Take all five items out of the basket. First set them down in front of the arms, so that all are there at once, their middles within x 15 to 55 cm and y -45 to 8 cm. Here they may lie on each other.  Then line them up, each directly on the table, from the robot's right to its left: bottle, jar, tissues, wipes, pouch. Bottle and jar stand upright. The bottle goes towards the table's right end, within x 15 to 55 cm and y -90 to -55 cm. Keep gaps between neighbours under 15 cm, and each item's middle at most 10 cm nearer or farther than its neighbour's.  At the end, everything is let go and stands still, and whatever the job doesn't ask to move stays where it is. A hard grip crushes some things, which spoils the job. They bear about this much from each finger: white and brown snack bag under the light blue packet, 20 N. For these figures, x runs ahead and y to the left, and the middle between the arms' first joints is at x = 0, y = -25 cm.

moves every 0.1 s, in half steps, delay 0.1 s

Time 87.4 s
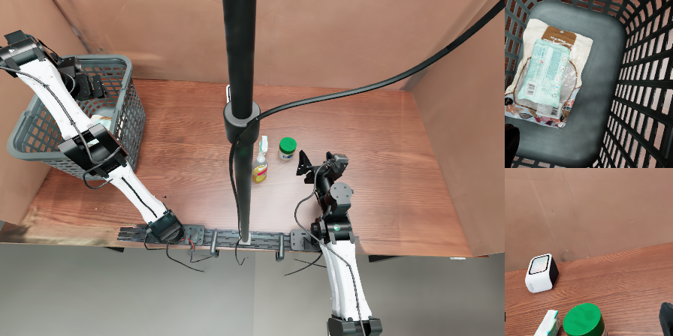C564 R553671349488500599595529512099 L370651385491590542596497527099

L448566505494516500500
L454578505492516499500
L458582509492516501500
L456588509492516501500
L464582502490514499500
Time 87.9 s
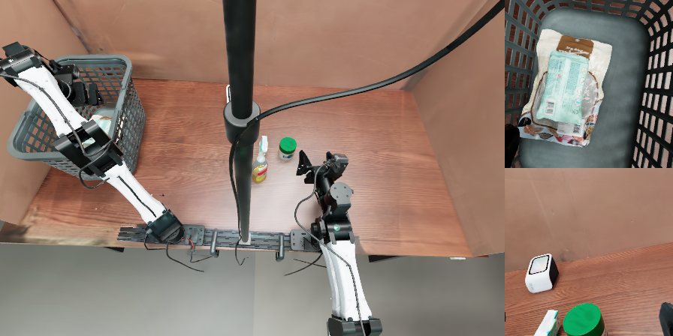C564 R553671349488500599595529512099 L360661388491590542598501519099

L468576500490512499500
L472566500492512501500
L474564500492510501500
L476562496492508499500
L476556494492506499500
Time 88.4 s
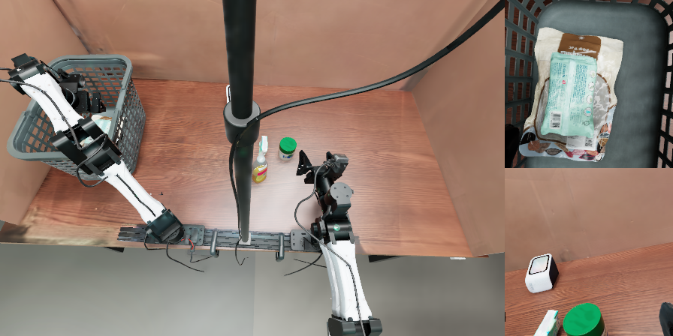C564 R553671349488500599595529512099 L356671390492591540599503512099

L478550493492504499500
L480546493494504498500
L480546493494502498500
L479546491492502499500
L479546491492502499500
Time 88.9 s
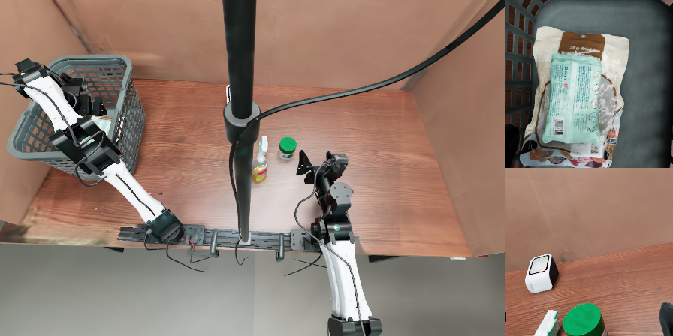C564 R553671349488500599595529512099 L355676390493592539600504509099

L479542491492502499500
L481536491494502498500
L483532489494500498500
L485528489
L485528489
